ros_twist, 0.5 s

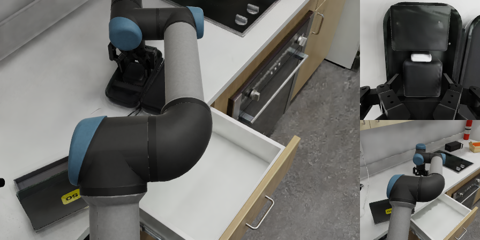R 830 149 33, 0 0 -100, -31 -95 0, 67. Camera -118 38 952, 64 -1 -77, -2 -100 0

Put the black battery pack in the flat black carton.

twist: {linear: {x: 0.000, y: 0.001, z: -0.002}, angular: {x: 0.00, y: 0.00, z: 0.00}}
gripper: {position: 0.027}
